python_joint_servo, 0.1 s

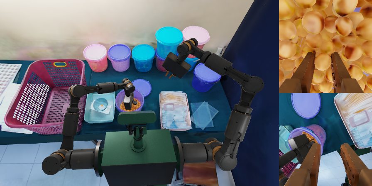R joints 61 76 146 68 143 -76 -105, 455 -209 403, 10 25 -96, -57 -78 -26, 19. L joints -45 100 34 -74 -142 66 39, 413 50 84, -16 -6 -99, -97 18 15, 15. Camera -149 -7 1153, 54 -2 -84, -5 -100 -1
right.servo_j([1.059, 1.322, 2.548, 1.195, 2.501, -1.326, -1.824])
right.gripper.move(0.019)
left.servo_j([-0.783, 1.746, 0.600, -1.290, -2.477, 1.160, 0.680])
left.gripper.move(0.015)

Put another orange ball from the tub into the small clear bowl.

right.servo_j([1.056, 1.325, 2.547, 1.199, 2.501, -1.325, -1.825])
right.gripper.move(0.020)
left.servo_j([-0.809, 1.738, 0.578, -1.270, -2.491, 1.205, 0.688])
left.gripper.move(0.014)
